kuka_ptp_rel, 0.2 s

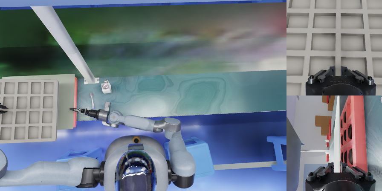R joints -25 88 -55 76 122 -1 -5, 335 406 76, 20 98 -9, 0 -9 -100, 17. L joints 69 36 0 -60 -56 -41 84, 301 678 297, 1 -18 -98, -100 -3 0, 14. Camera 145 1 1429, 20 -4 -98, -1 -100 4

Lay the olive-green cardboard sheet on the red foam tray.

R: PTP_REL {A1 0.73, A2 -0.08, A3 0.12, A4 1.79, A5 0.87, A6 1.09, A7 5.31}
R: GRIP(18.2)
L: GRIP(0.0)
